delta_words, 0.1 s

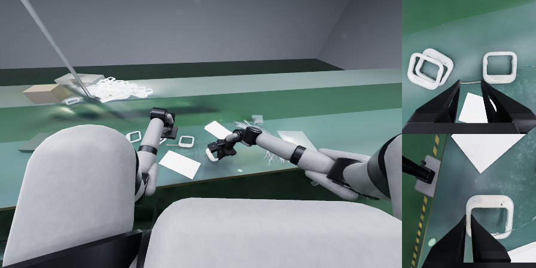R 108 582 390, -32 94 -14, -41 -1 91, 9. L -171 555 514, 3 93 36, 99 1 -11, 42. Base. Camera 622, 1 72 70, 100 -1 0

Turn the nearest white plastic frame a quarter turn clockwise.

R up 2 cw 1 close 8 L right 0 close 1 B500500500
